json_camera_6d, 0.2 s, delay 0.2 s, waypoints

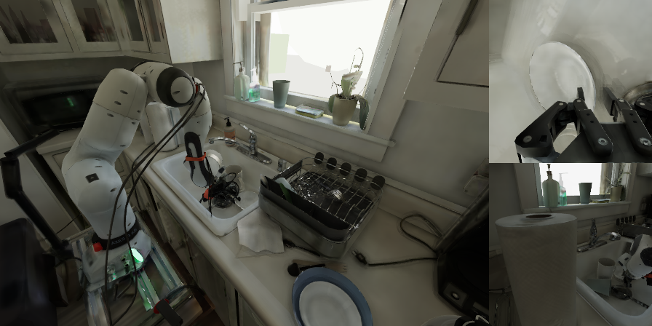R -44 198 1047, 65 64 41, -76 50 42, 29. Camera 576, -1 -84 -54
{"arm": {"position": [-0.044, 0.198, 1.047], "rotation": [-0.066, 0.581, -0.811, -0.761, 0.496, 0.417], "gripper": 0.029}}

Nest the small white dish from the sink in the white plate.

{"arm": {"position": [-0.045, 0.197, 1.048], "rotation": [-0.065, 0.583, -0.810, -0.764, 0.494, 0.416], "gripper": 0.000}}
